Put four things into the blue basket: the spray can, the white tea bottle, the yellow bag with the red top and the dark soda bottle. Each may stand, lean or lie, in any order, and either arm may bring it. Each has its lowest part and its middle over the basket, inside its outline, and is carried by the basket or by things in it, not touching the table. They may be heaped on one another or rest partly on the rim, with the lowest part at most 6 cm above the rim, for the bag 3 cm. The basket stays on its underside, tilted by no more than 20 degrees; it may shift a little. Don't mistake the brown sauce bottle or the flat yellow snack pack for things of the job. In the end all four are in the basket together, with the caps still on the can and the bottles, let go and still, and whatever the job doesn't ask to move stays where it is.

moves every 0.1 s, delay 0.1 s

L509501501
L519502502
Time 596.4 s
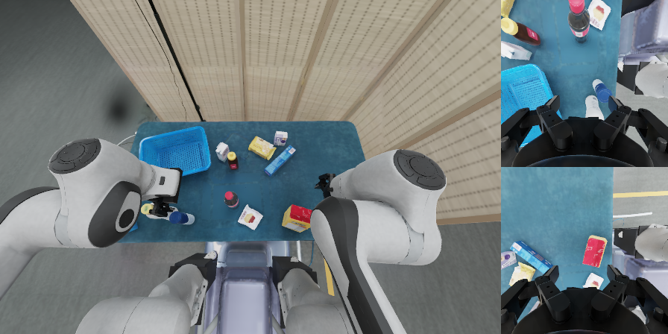C569 R559636276498600502497501400085e555553157 L434638279501600500500500400085e430553161

L541505503
L562508505
L582512508
L593515510
L592515510499499500500
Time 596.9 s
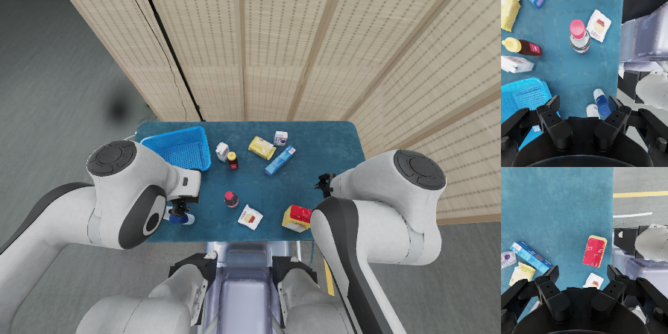C569 R559636276498600502497501400085e555553157 L450640280500600501499501400085e431552163

L588515511
L569513510
L554510510498498499500
L533507508498498499500
L519505506498498498500
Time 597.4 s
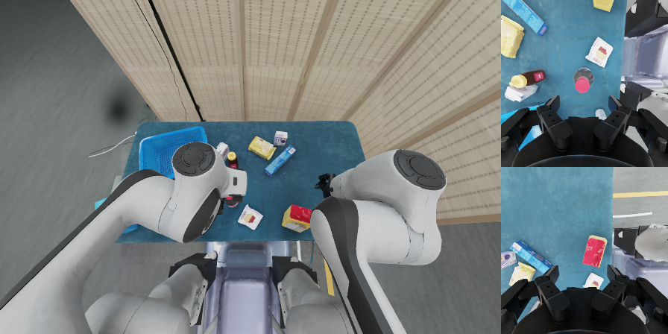C569 R559636276498600502497501400085e555553157 L476643282499600502498502400085e433548173

L510504504
L507503502
L506502501
L506502501
L505502501
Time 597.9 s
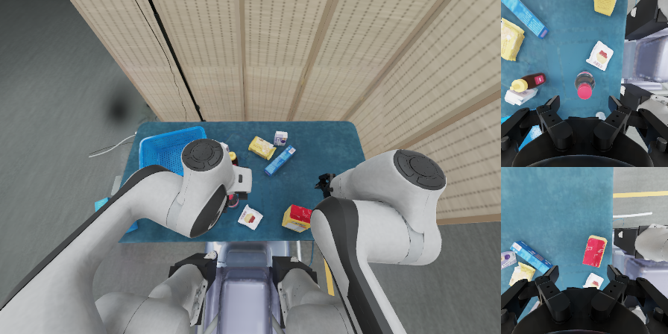C569 R559636276498600502497501400085e555553157 L479644283499600501499501400085e434547177

L504502501
L503502500
hold
hold
hold
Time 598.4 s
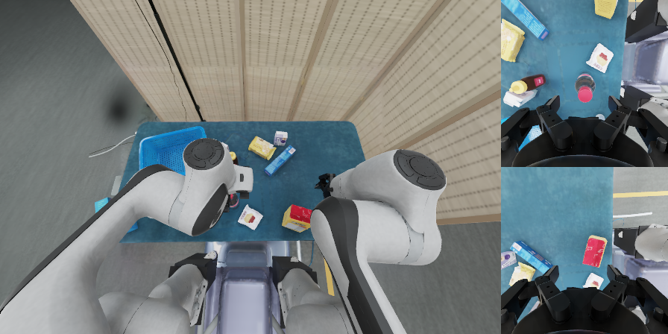C569 R559636276498600502497501400085e555553157 L480645283500600500500500400085e434547178

hold
hold
L498508499500500501479
L498517498500500501479
L498531497500500501483
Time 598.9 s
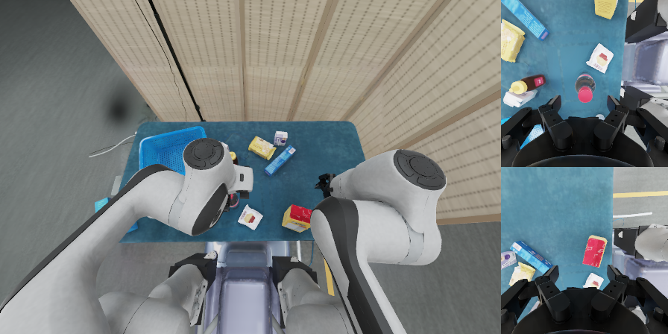C569 R559636276498600502497501400085e555553157 L480645284501600500500500400076e434546179

L497543497500501501493
L497543496
L497537496
L498523496
L498512497
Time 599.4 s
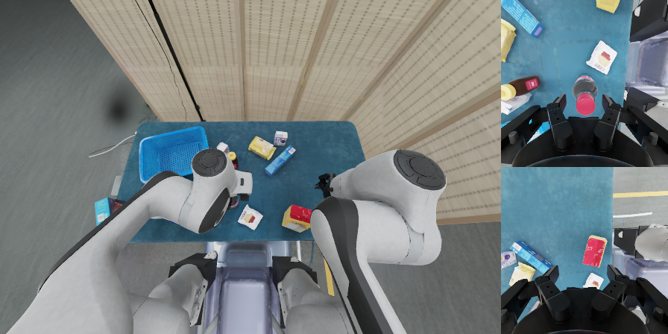C569 R559636276498600502497501400085e555553157 L480657283501600499500499400064e435546184

L498505497501500501460
L498502497501500501460
L498502497501500501460
L497502497501500501460
L497502498501500501460
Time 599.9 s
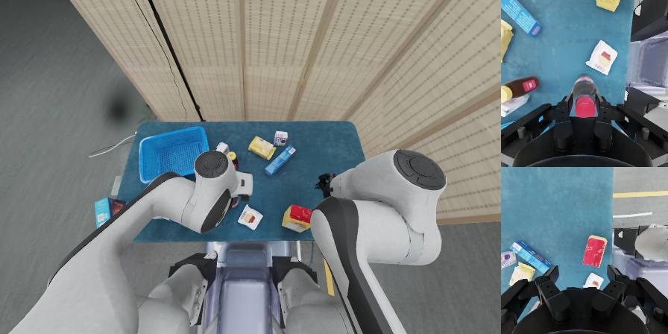C569 R559636276498600502497501400085e555553157 L480659283501600499500499400038e436545185

L496502498501500501465
L496492498501500501466
L496483499501500501466
L496461499
L496440500
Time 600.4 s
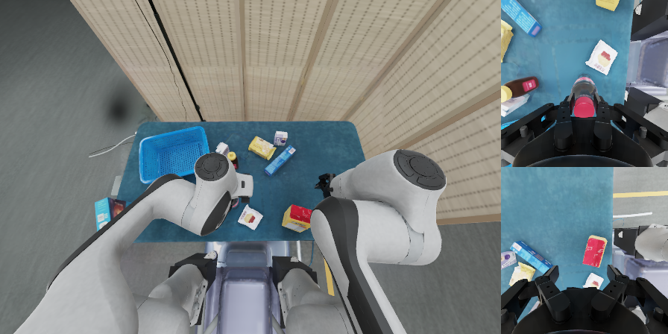C569 R559636276498600502497501400085e555553157 L480658282500600500500500400034e435546183

L493418507
L490404515
L476409534
L463420549
L449442565
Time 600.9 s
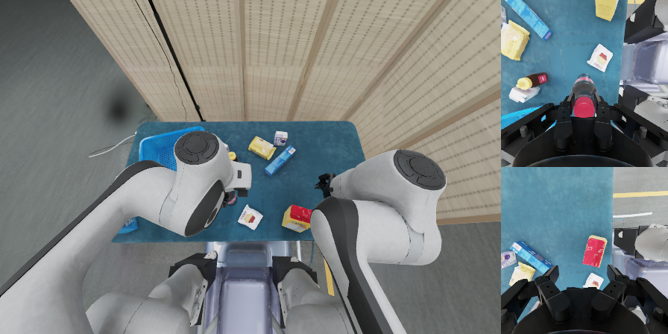C569 R559636276498600502497501400085e555553157 L478636285501600501501501400034e434547177

L442460575498502501490
L441476581497502501490
L441485584496502501490
L443489586496503502490
L443489588497503502490
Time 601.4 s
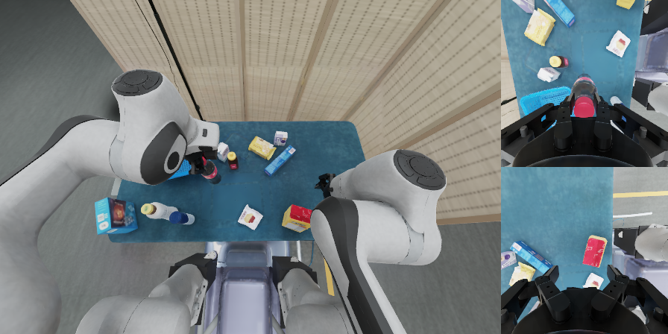C569 R559636276498600502497501400085e555553157 L457626308502600503502503400034e434545190

L442488588497503502490
L441487589497502502490
L439487588497502502490
L438487588497502502490
L441487583498503502490
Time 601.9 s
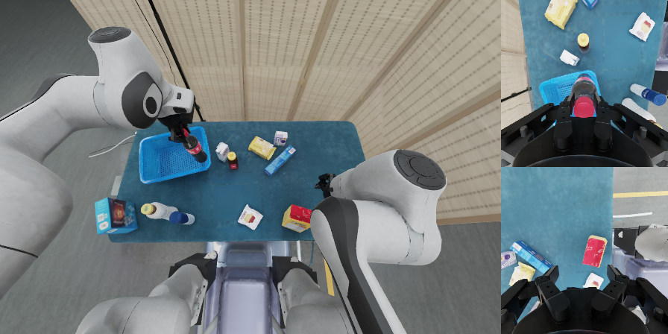C569 R559636276498600502497501400085e555553157 L437627336502600502502502400034e432547215

L444488578498503503490
L455488563498503503490
L464488550497502503490
L476487533497502503490
L483486520498502502490
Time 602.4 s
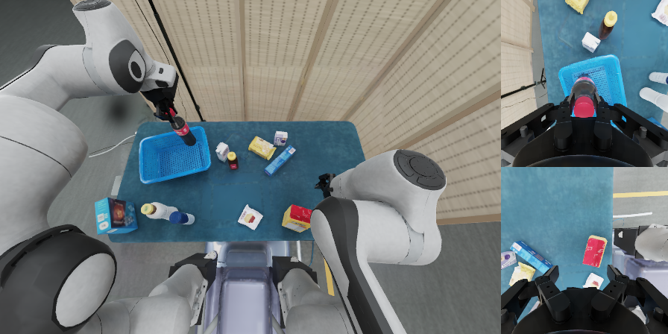C569 R559636276498600502497501400085e555553157 L422627358502600502502501400034e428555236

L488486511498502502490
L489486506498502502490
L489486503498502503490
L489487503499502503490
L489488504500502502490
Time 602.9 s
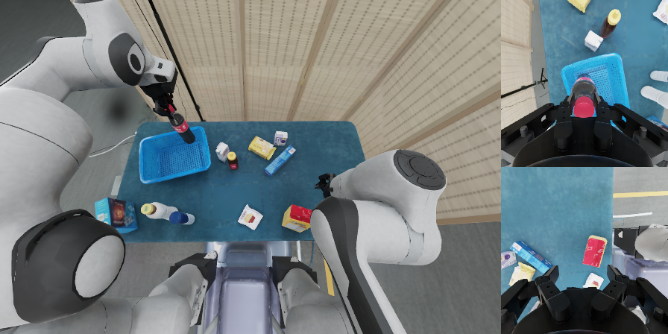C569 R559636276498600502497501400085e555553157 L421626360502600500501500400034e428558240

L492490505
L495492504
L498495503
L501498501
hold
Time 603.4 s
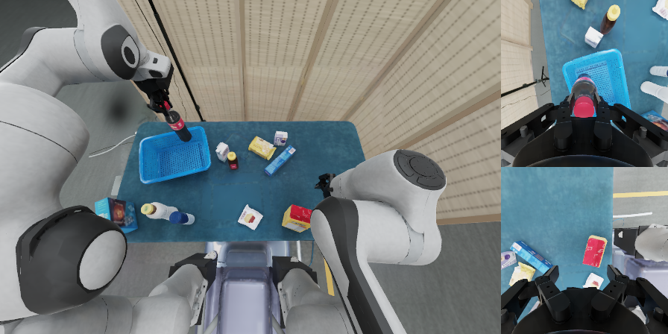C569 R559636276498600502497501400085e555553157 L418623361500600500500500400034e427559242

L502501499
L502501499
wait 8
R509500496 L500508499
R517500491 L499516500
R538500481 L499533500
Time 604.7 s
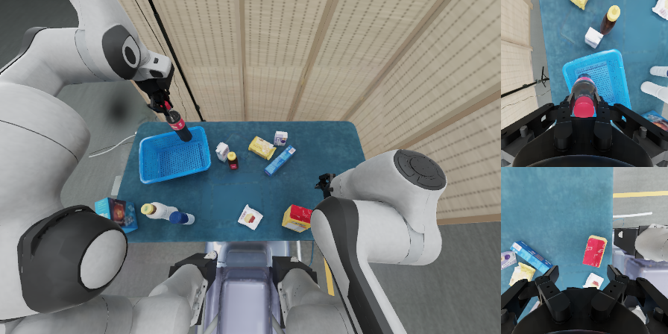C569 R560636276498600502496502400085e555553156 L418624361500600500500500400034e427559242

R556500470499499499500 L499548502
R573501458 L499562502
R581502451498499498500 L499570501
R583502448 L499564500
R582503447 L499555500
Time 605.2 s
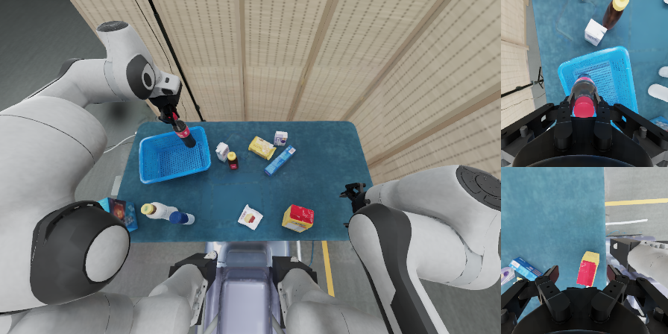C569 R583635267499600501495501400085e553556152 L418642362501600499500499400034e427560244

R581503448 L499538500
R581503450 L499525501
R576502453 L499516501
R573500458 L499512501
R558500469 L499508501
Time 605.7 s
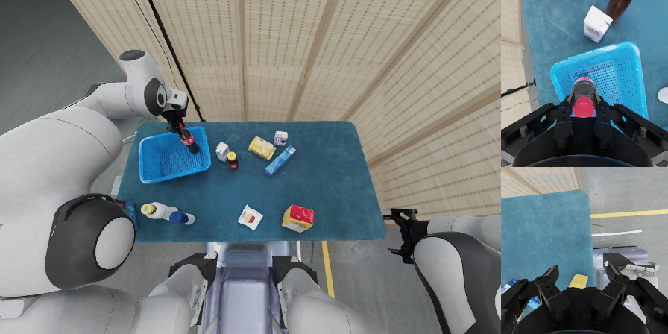C569 R614636249500600502495502400085e550558148 L418656361501600499500499400034e427562246

R546501477497498500500 L499506501
R528502488497498500500 L499504502501500500540
R516502495497498500500 L499503502501500500540
R509502499497498499500 L499503502501500500540
R506502499498498499500 L499504501501500500540
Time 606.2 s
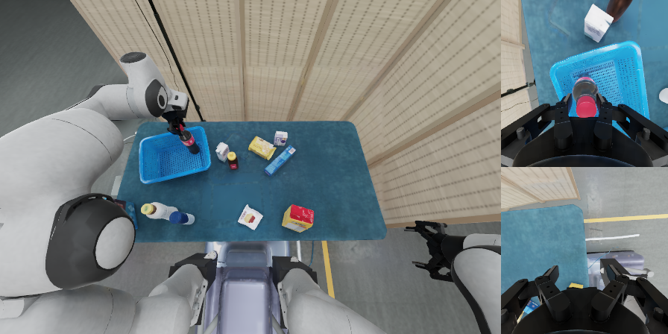C569 R627636243499600502495502400085e551557150 L418657361501600499500499400048e427562246

R505501499498498499500 L499496500500500500533
R504501499 L500487499500500500524
R504501500 L502473497500500500515
R503501500 L505461495499500500505
L523463486
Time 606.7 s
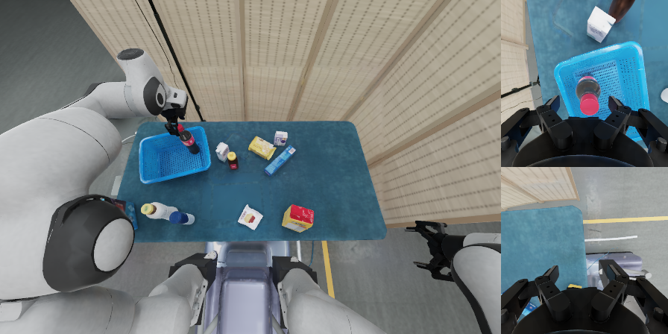C569 R628636242500600500496500400085e552557151 L418653363500600501500501400085e427561245

L540471478498501500500
L562487467498502500500
L576501458497502501500
L581511447497502501500
L579515442498502501500
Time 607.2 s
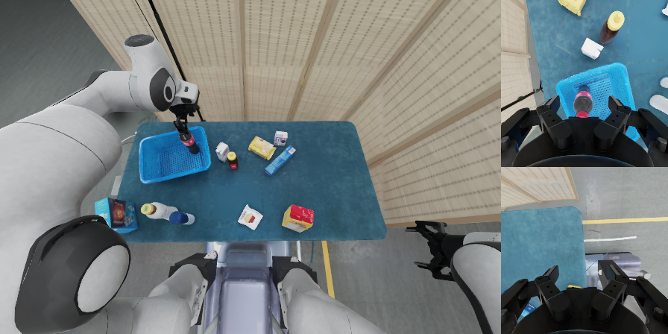C569 R629636242500600500496500400085e552556151 L437644357501600501495501400085e431556238

L574515438499502501500
L569515436500502501500
L566514435500503502500
L565513435501503502500
L565513434501503501500
